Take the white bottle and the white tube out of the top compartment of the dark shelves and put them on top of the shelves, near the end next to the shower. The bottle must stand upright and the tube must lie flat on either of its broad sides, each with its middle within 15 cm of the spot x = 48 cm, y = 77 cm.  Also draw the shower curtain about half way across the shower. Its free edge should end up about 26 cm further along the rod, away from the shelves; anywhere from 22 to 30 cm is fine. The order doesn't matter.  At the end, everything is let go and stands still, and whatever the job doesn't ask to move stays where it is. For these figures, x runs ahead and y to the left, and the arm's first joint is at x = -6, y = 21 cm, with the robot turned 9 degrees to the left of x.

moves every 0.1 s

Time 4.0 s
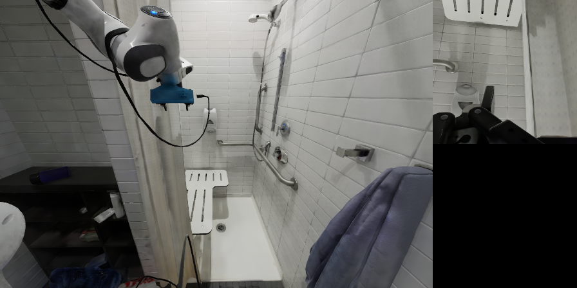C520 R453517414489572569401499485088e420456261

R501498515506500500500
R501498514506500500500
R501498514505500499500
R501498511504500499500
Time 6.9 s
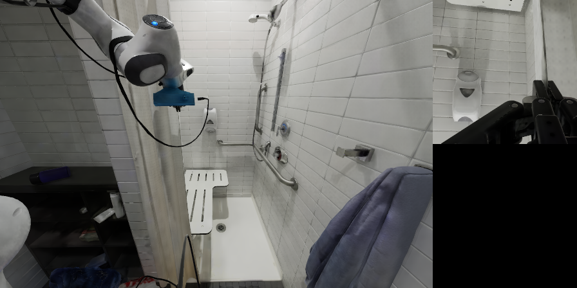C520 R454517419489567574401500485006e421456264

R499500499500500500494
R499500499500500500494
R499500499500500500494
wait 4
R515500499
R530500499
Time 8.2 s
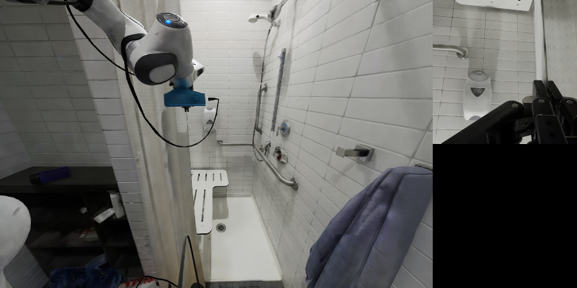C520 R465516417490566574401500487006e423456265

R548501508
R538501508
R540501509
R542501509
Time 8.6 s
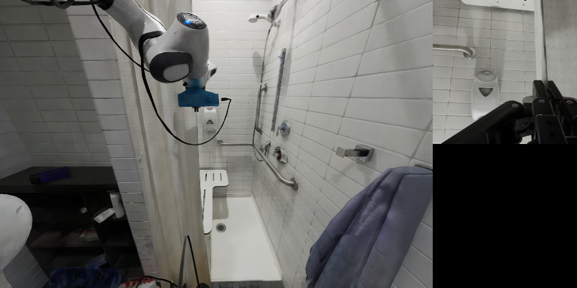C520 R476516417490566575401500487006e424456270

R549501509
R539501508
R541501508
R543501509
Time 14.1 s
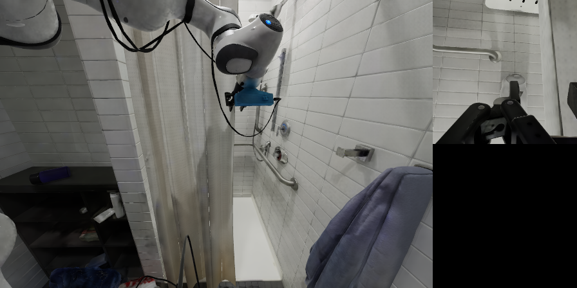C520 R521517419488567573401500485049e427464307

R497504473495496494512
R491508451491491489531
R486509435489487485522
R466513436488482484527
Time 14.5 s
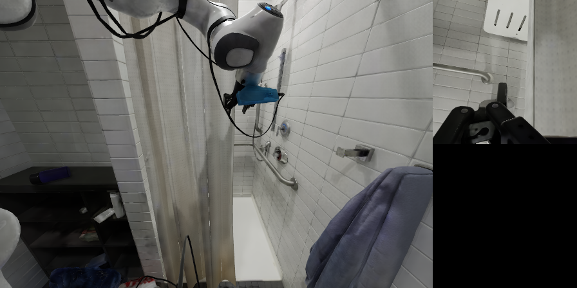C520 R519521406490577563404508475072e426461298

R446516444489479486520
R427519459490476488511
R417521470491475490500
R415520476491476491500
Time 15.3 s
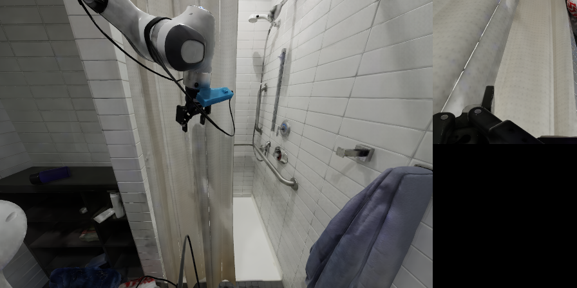C520 R472534388485594532437515424088e424456263

R428526473487479489500
R430528474487480489500
R431529475488480488500
R431531478490481488500
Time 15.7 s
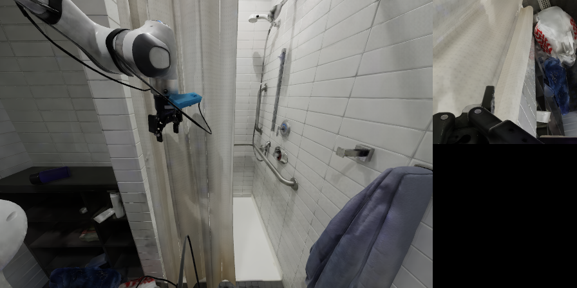C520 R447543382491598516461512409088e422457258

R431533481491481487500
R432536484493481486500
R433537488495481486500
R435540494499481485500
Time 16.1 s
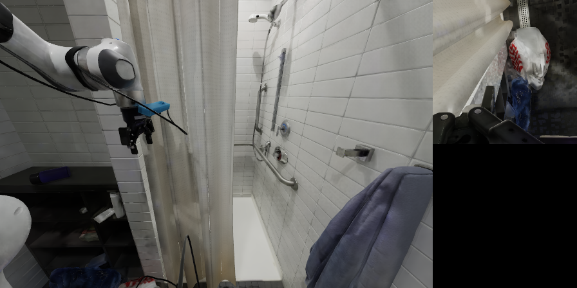C520 R424554377503600507488508401088e420457257

R436542498501481485500
R437545502503481485500
R438549505504481485500
R439553510507481484500
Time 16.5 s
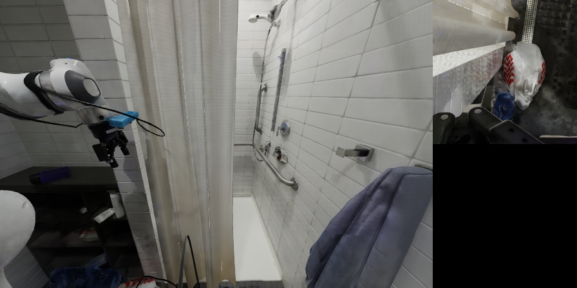C520 R402566376517598514515511402088e416456260

R439556513508481484500
R438558516509481484500
R437560518510481485500
R437563521510482486500
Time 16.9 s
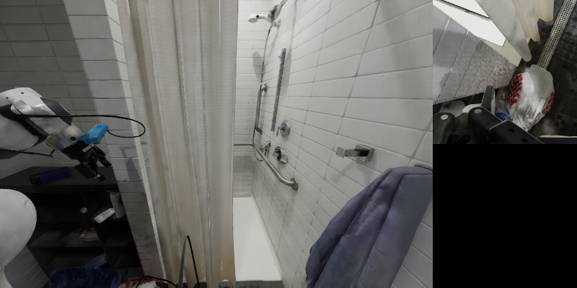C520 R383581377531590531543516411088e408455273

R437566523509482487500
R438568527509484487500
R437571531509485488500
R439575534510487487500
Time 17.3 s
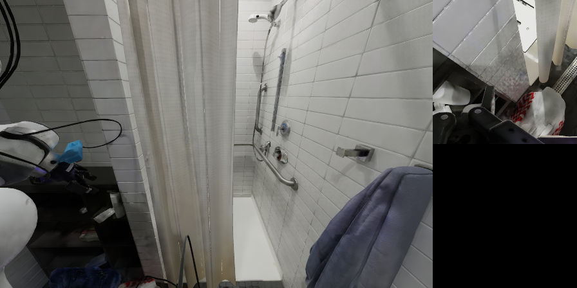C520 R366597380535580548565516426088e397458294

R440578535510489486500
R443582537511491486500
R446586538512492487500
R451590539513493487500
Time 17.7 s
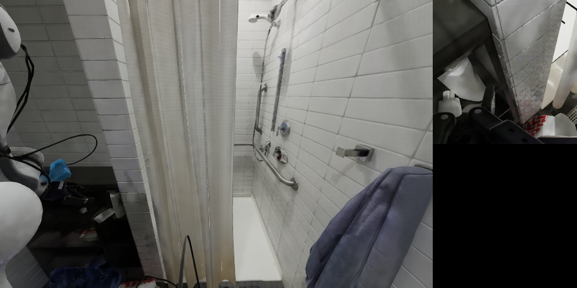C520 R349615387537569562579512440088e381472315

R456593540513494487500
R461593541513494486500
R465593542514494486500
R472588542514495487500
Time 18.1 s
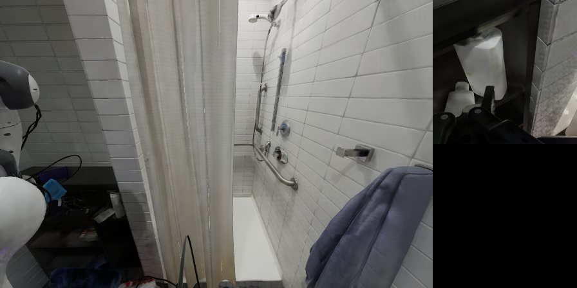C520 R336637395538556574587506450088e364495328

R478583542514496488500
R488572542512497490500
R496563542511498491500
R502550537509498492500
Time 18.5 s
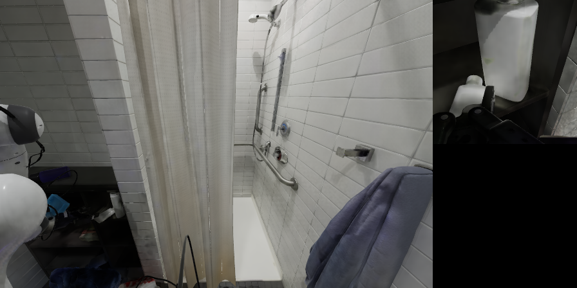C520 R330655404538545581590502456088e354517331

R505540533508499493500
R506528524506500495500
R507519516505501496500
R507514511504501497500
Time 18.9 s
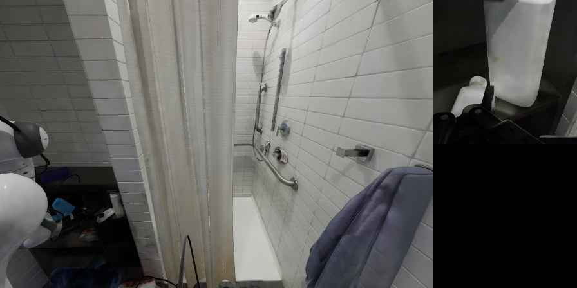C520 R329661409538541583591501458088e352527332

R508511508503501497500
R509510507503501497500
R511510507502501497500
R510511506502501498500
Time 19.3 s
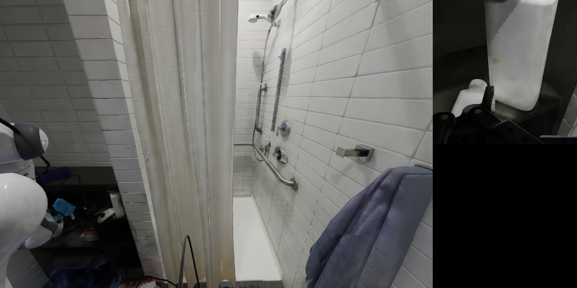C520 R330661410539539584591500458088e352529331

R507509504
R503505502
hold
R498498499
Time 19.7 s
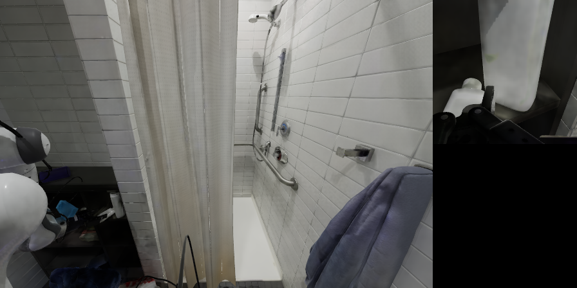C520 R332664411540537584590500457088e352532331

R498497499
R500497499
R501498499
R502498499
R502498499
R502498499
R502498499
R502498499
R499497512507498497500
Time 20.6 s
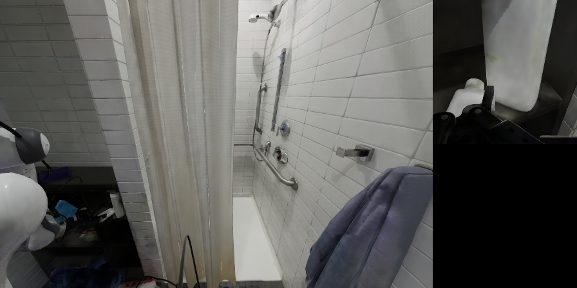C520 R331663411540537584591500457088e351532331

R497497525514496494500
R496499536516494493500
R495505541517493494500
R500510541512495496500
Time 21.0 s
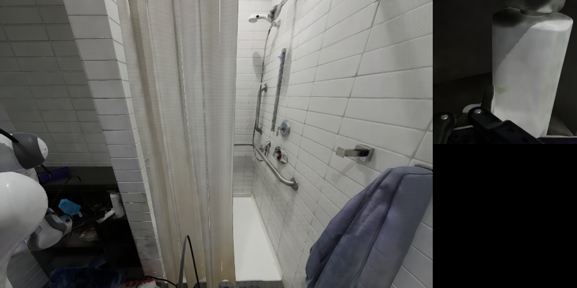C520 R332660421538522590592499461088e350537330

R503512539508497498500
R502511530504498500500
R502510526
R502511522
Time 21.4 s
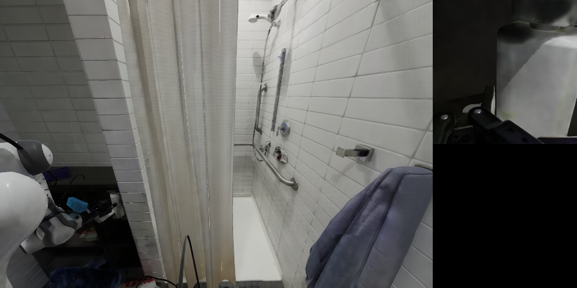C520 R334659429537516592593499463088e351543331

R502512520
R502514519
R502514516
R500515512
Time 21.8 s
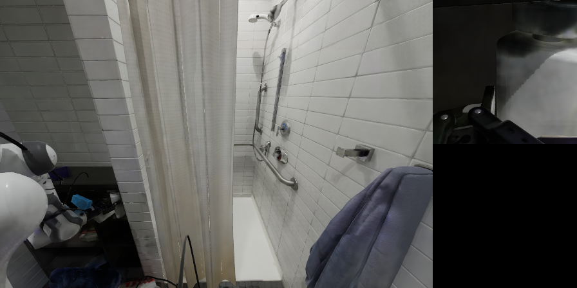C520 R336659433537515592593501462088e352544332

R500515510
R501515510
R502514510
R503514511
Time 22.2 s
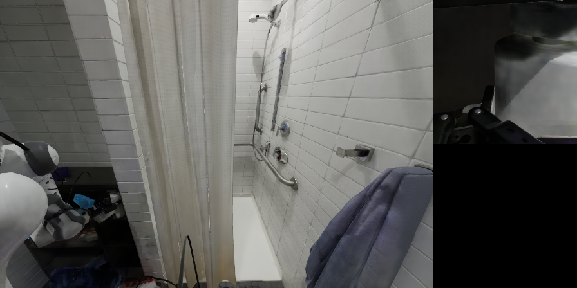C520 R337659435537515592593501462088e353545332

R502514509
R500514507
R498514505
R498514504
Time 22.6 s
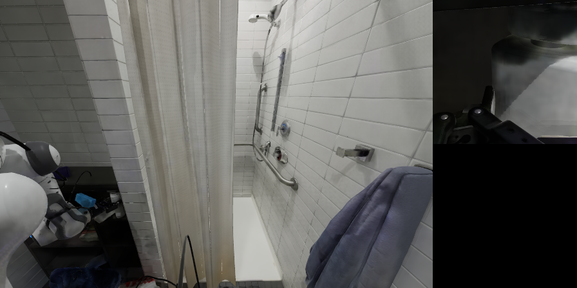C520 R338659436537516592593501463088e354545333

R498514504
R499512504
R499508503
R499504502
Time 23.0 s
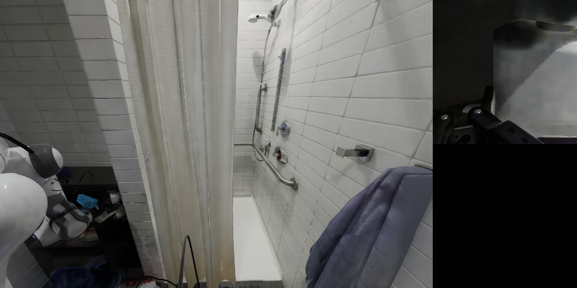C520 R338663437536517592593500464088e354547333

R498501501
hold
hold
hold
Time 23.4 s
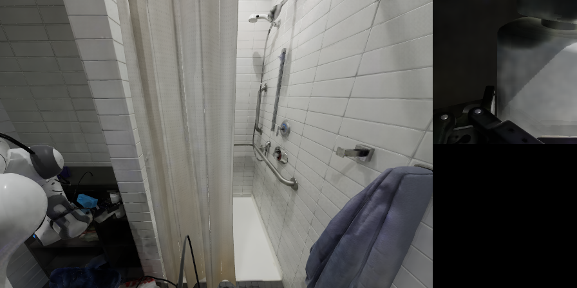C520 R337663438536518592593500464088e355548333

R500499498
R501499498
R501499498
R501499499
R502499499
R502499499
R502499499500501500460
R501499499500501500460
R501499499500501500460
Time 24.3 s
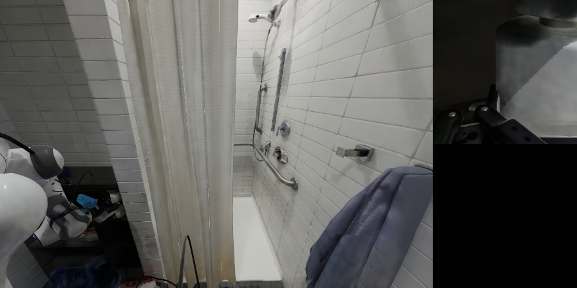C520 R337663438536518592593500464080e355548333

R501499499500501500460
R501499499500501500460
R501499499500501500460
R501499499
R501499499
R501499499
R501499499
R501493499
R501488499
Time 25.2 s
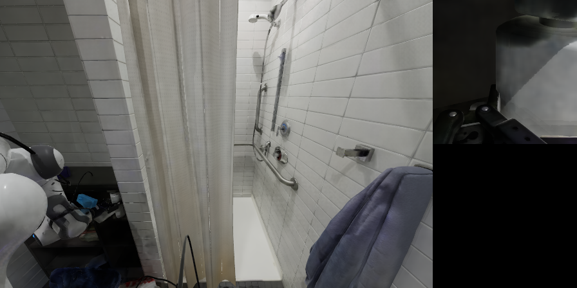C520 R337663437536518591593500463080e355547333

R504486489
R507484479
R509484471
R510484466
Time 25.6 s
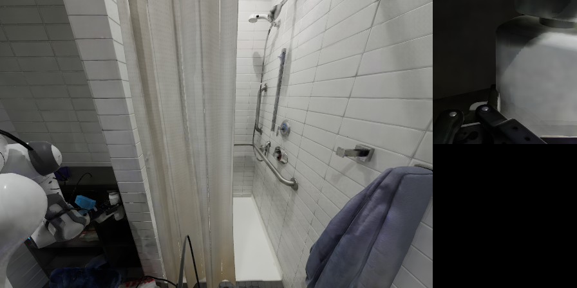C520 R339663432537520591593498462080e354544333

R510484463503499501490
R511484463504499501490
R512484459504499501490
R513484457504499501490
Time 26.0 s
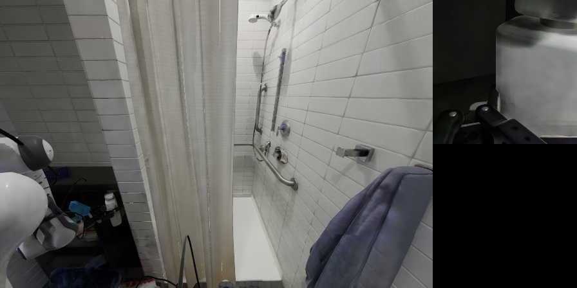C520 R342663421537520590593497462080e351538331

R512466458504499501490
R512448462504499502490
R508424477505499502490
R505431489505499502490
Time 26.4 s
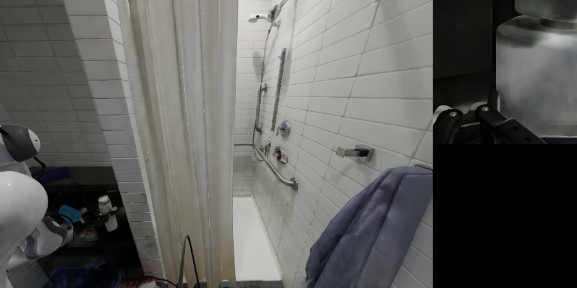C520 R343656410537520591593497463080e349528328

R505421497504499502490
R506416500504499502490
R506410500503499502490
R506428500503499501490
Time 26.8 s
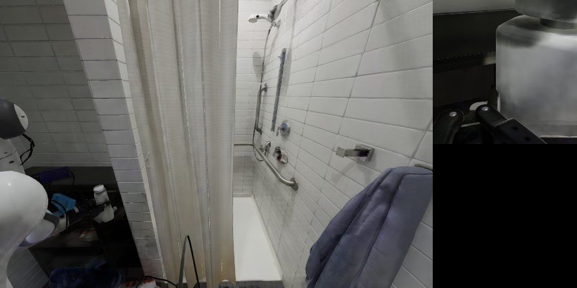C520 R343636409536519591593499463080e351511325

R506425500
R506423500
R505416500
R504408501
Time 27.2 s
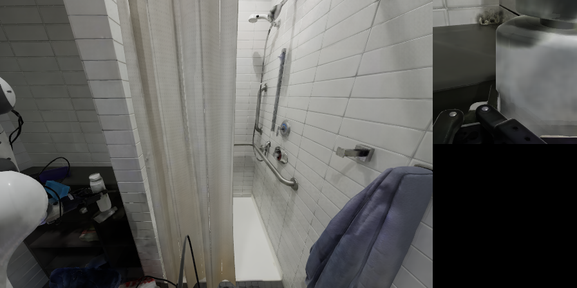C520 R344618409536517592593499463080e356496321

R504429500
R504429502
R504428505
R500439520
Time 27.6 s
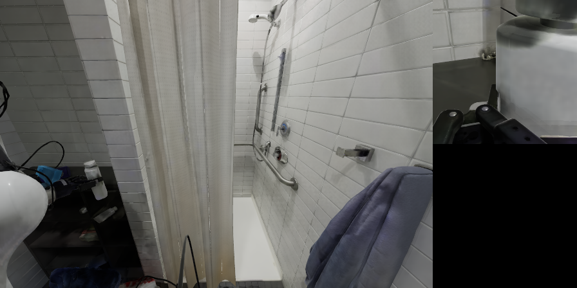C520 R343599410536517592593498464080e363483315

R497450533
R495463543
R493478551500499502490
R488488556501497501490
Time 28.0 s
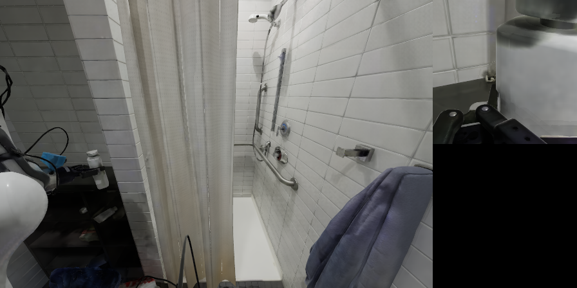C520 R343590419537518591593499463080e368478314

R484494560501496501490
R485497549502497501490
R484501548502497500490
R483502546502497500490
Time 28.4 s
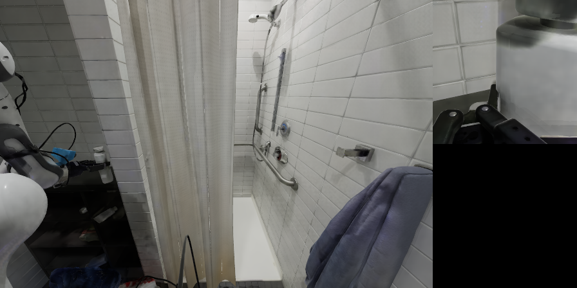C520 R341590430536519591593499464080e368482319

R483502545502497500490
R485501543502497500490
R486500539503497500490
R488498531503497500490
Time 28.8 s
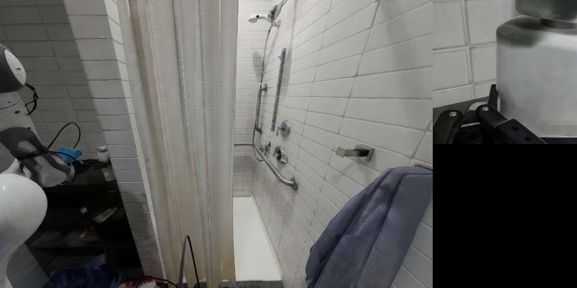C520 R339592438535519592593499464080e367486323

R490500524503497500490
R491502519502497500490
R491503517502497500490
R492503517502497500490
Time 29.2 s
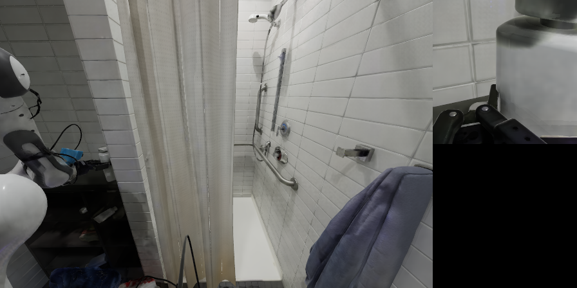C520 R338594439535519592593499464080e366489324

R492503518502497501490
R493503518503497501490
R493501517503497501490
R494500516503497501490
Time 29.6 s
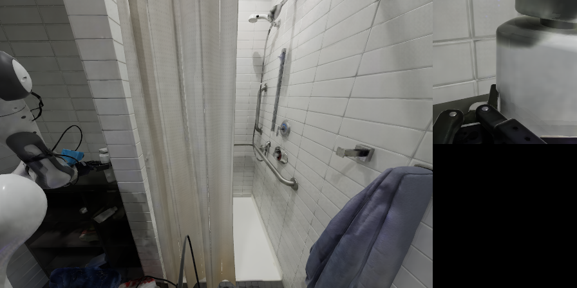C520 R338596440535519592594498465080e365490325

R494500514503498501490
R494500514502498501490
R494500513502498501490
R495500513502498501490
R495500512502498501490
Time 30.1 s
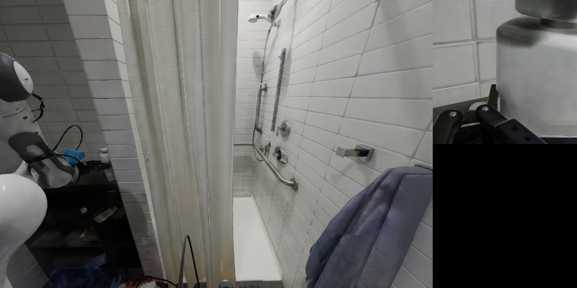C520 R337596442534518592594498465080e365491326

R496500508
R497500504
R497500500
R498500498
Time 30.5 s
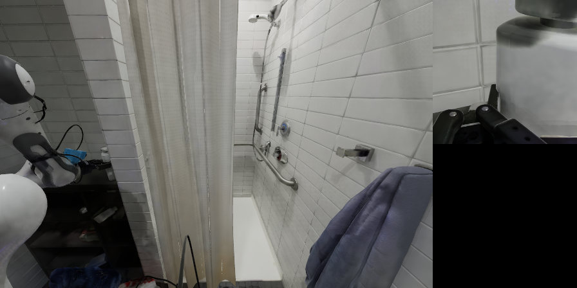C520 R337596444533518593594499466080e365492326

R498500497
R499500497
R499500498
R500500498
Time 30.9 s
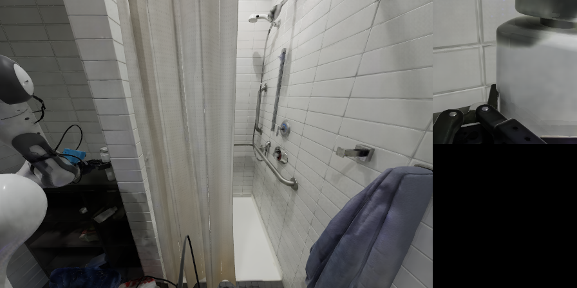C520 R336596444533517593594500467079e364492326

R501500498
R501500498
R502500499
R502500499
R502500499500500500514
R502500499500500500508
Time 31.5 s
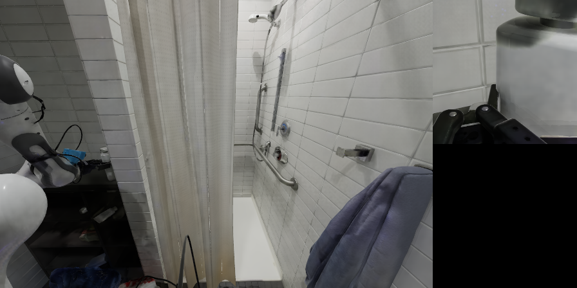C520 R336596444533517593594500467081e364492326

R501500499500500500508
R501500498
R501500498
R502500499
R501500499
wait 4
R496497487
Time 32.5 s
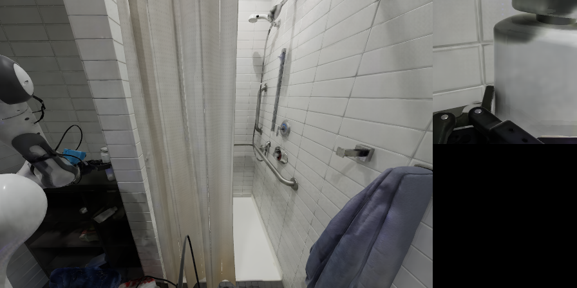C520 R336596444533518593594500467087e364492326

R492495474
R485494452
R480492435
R478497421
